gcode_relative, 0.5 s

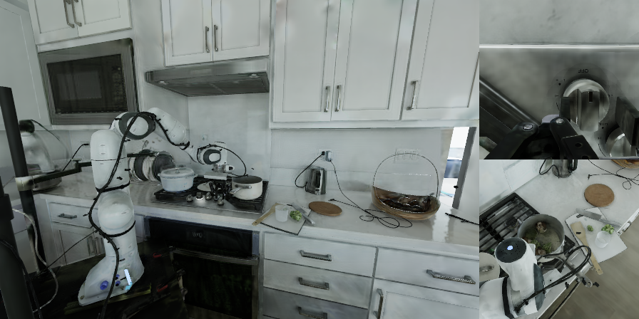R 517 92 61, -2 0 -100, -67 74 1, 40. Camera 55 -817 473, 55 82 -17, 83 -56 0

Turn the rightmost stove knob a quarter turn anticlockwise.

G91 G1 X0.5 Y0.8 Z-0.2 A-0.4 B0.2 C0.1 S0.3
